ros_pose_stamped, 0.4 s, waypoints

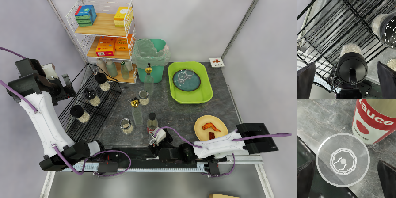R 70 -6 68, 62 60 -51, 71 -70 4, 84. L 209 418 319, 49 24 -84, 44 -90 0, 82. Camera -114 17 859, 50 2 -86, 0 -100 -2
right_pose: {position: {x: 0.0697, y: -0.0062, z: 0.0682}, orientation: {x: -0.797, y: -0.345, z: -0.463, w: 0.176}}
right_gripper: {position: 0.0836}
left_pose: {position: {x: 0.2093, y: 0.4182, z: 0.3186}, orientation: {x: -0.934, y: -0.217, z: -0.277, w: 0.063}}
left_gripper: {position: 0.0824}

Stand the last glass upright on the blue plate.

right_pose: {position: {x: 0.0743, y: 0.0065, z: 0.0560}, orientation: {x: -0.798, y: -0.346, z: -0.457, w: 0.190}}
left_pose: {position: {x: 0.2093, y: 0.4180, z: 0.3187}, orientation: {x: -0.934, y: -0.216, z: -0.277, w: 0.063}}
left_gripper: {position: 0.0836}
